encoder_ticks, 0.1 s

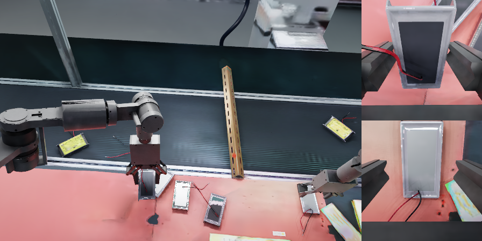R joints 112 -60 -87 -86 34 98 15, 466 -474 54, 19 1 -98, 1 -100 -1, 72. L joints 16 89 -6 -51 -85 81 -73, 454 111 94, -15 2 -99, 13 -99 -4, 58. Camera -18 -23 998, 64 3 -77, 7 -100 2
3322,1365,1061,1066,2436,3160,2217,72,2229,3060,1977,1465,1086,2971,1213,58

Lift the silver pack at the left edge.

3322,1365,1061,1066,2436,3160,2217,74,2204,3105,1980,1512,1075,2954,1082,45
